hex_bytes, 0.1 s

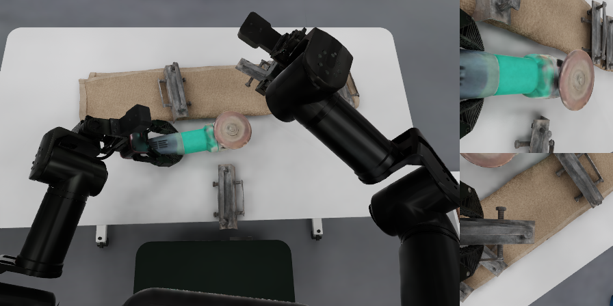R 122 716 431, -17 92 35, 52 -22 83, 34. L -98 836 292, 70 69 16, 22 0 -98, 59. Camera 858, 4 95 31, 100 -4 0

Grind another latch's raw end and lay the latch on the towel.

82D7F88557B182D8BDFFF800800800800800800D01
